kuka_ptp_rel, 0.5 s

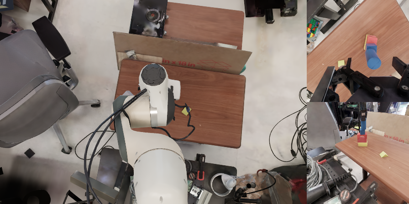R joints 19 15 -6 -126 0 141 51, 540 130 177, 0 -1 -100, 60 80 -1, 88. Camera 314 94 1239, 20 4 -98, 18 -98 0

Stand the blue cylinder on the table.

PTP_REL {A1 -0.95, A2 -0.06, A3 0.92, A4 -0.07, A5 -0.41, A6 0.02, A7 0.28}
GRIP(87.6)
